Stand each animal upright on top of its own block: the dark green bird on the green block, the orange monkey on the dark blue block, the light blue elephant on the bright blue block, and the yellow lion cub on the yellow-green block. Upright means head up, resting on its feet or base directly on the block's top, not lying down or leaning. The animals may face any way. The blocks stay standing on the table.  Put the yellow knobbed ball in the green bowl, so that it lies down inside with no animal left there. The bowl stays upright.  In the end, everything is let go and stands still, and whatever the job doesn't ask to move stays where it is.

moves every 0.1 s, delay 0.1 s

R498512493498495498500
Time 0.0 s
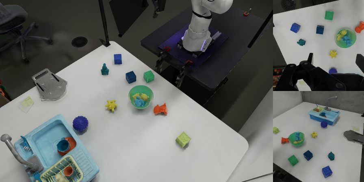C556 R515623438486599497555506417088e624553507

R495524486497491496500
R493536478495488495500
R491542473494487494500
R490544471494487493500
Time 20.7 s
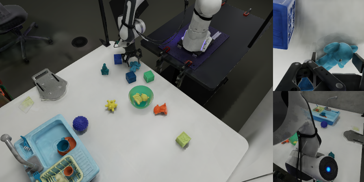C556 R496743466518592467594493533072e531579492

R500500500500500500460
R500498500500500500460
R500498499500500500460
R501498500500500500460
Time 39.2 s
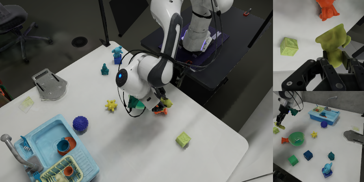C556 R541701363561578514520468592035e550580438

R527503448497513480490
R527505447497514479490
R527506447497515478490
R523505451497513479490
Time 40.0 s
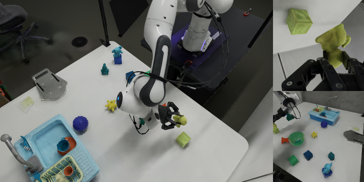C556 R559706342584554500527457586035e543600431

R509506466497513481490
R507505469497513482490
R504504473497511484490
R502503477496511485490
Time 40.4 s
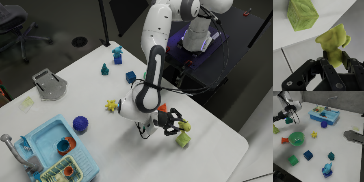C556 R563710336591541492529453583035e541610429

R500502479496510486490
R498502481496510487490
R497502482497510487490
R497502483497510487490
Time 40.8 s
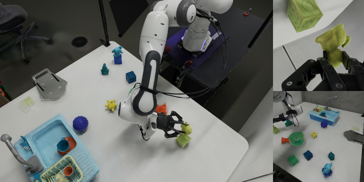C556 R565712334593533487529450581035e539616429

R498501483497510487490
R497499484496508490490
R496497485496507492490
R495494486496506494490
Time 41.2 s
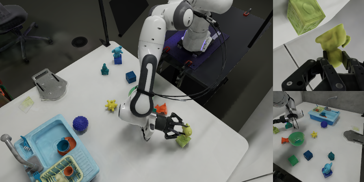C556 R565715333595526483529447580035e538621430

R494492487496505495490
R494492488496505495490
R495493488497505495490
R496496491497504496490
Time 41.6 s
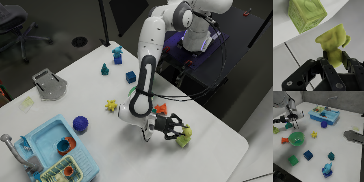C556 R565714331595524481530447580035e538622430

R497498494498503497490
R499500497
hold
hold
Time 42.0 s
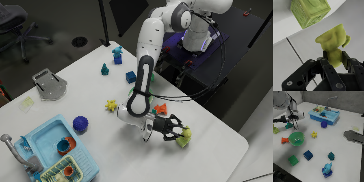C556 R564713329595521477531447579035e537624430

hold
hold
hold
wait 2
R500506500
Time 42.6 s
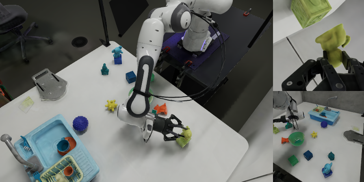C556 R564713329595520477530448580035e537625430

R500511498499500499490
R500517497
R500521497
R500521498
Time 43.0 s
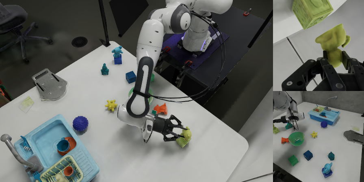C556 R564715329595519476530448580035e537626430

R500518498
R499515499
R499512499
R499509500
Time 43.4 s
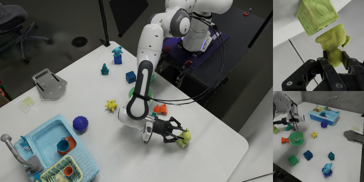C556 R564719328595518475530448580035e538631430

R499507500
R499506501
R499505501
R500505502
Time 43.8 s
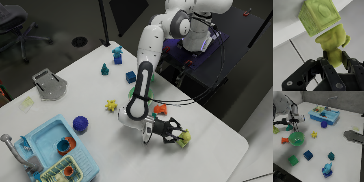C556 R564720328595518475530449580035e538632430

R500505502
R500505503500499501540
R500504503500499501540
R499502502500499501540
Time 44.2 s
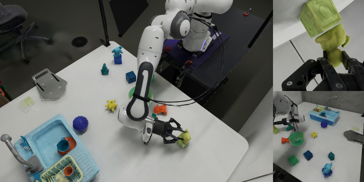C556 R564720328595518476530449580039e539633429

R499501502500499500535
R499500501500499500527
R500500500500500500518
R500501500500500500510
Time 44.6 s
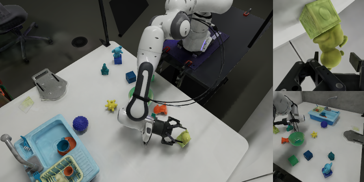C556 R564721328595518477530449581072e539634429

hold
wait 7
R492496502500500501500
R484491504500500502500
R476485511499497509510
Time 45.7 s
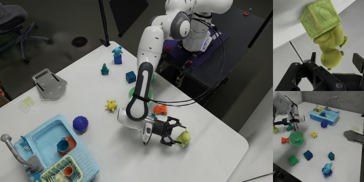C556 R563721328595519477530449581078e539633429

R471480518499495515510
R469477529498493519508
R471476538498492522500
R481482535499494518500
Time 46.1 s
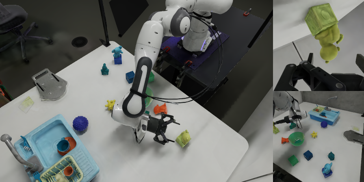C556 R555718331593530480532455583088e538627430

R485487542499494517500
R488492548499494518500
R491495546499495516500
R490496551498495517500
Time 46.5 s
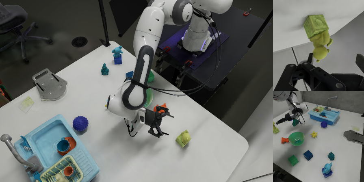C556 R547715339588545486533463587088e537613433

R490496554498495518500
R491497553498496517500
R492498556499495518500
R493500558498495519500
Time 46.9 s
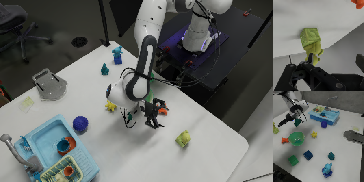C556 R542715350581558489533470589088e537601437

R496500553499495517500
R498503555498495518500
R498506555498494519500
R500506549498495517500
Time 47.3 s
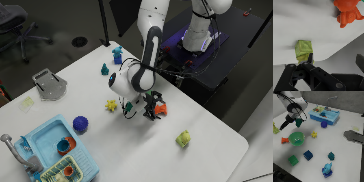C556 R538717362571570492533478592088e540590441

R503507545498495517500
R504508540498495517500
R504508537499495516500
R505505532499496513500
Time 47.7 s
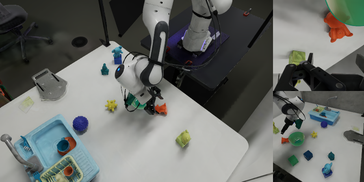C556 R536722371559580493531485594088e543582444

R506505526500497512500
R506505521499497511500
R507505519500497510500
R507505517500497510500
